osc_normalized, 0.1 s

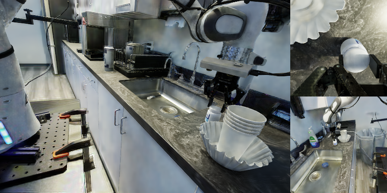R 661 -179 82, -1 0 -100, -27 96 0, 47. Camera 194 -481 300, 43 81 -40, 90 -42 11

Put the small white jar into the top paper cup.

[-0.028, -0.046, 0.129, 0.000, 0.000, 0.000, -0.04]
